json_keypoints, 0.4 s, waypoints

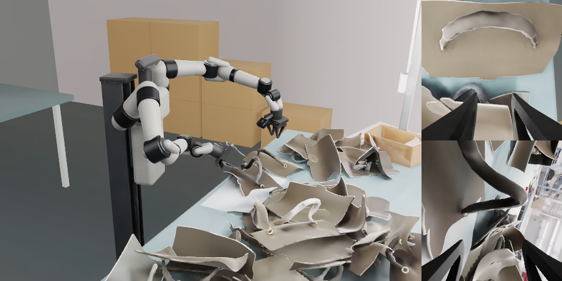R 441 1 117, 86 23 -44, 39 26 89, 59. L 556 273 159, -2 15 -99, -82 57 10, 34. Base. Camera 777 -1695 844, -25 91 -34, 96 26 0
{"right": {"points": [337.2, -26.6, 170.6, 425.6, -8.8, 82.1, 456.3, 11.5, 152.4]}, "left": {"points": [558.1, 254.8, 278.0, 534.0, 288.6, 162.1, 578.6, 257.8, 156.7]}, "base": [0.0, 0.0, 0.000]}

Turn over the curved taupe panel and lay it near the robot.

{"right": {"points": [355.6, -62.7, 174.0, 447.6, -86.8, 90.5, 476.4, -36.7, 146.5]}, "left": {"points": [601.6, 188.0, 256.2, 576.9, 193.9, 135.7, 630.9, 184.8, 136.7]}, "base": [0.0, 0.0, 0.001]}
